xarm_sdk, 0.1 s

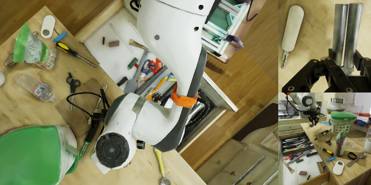R 660 73 83, 15 12 -98, -45 89 4, 40. Camera 495 23 771, -3 -2 -100, -53 85 0
arm.set_servo_cartesian([660.4, 72.5, 82.5, 177.9, 10.8, -153.5])
arm.set_gripper_position(383)

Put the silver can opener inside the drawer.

arm.set_servo_cartesian([609.6, 66.1, 93.7, 178.4, 11.0, -156.4])
arm.set_gripper_position(2)
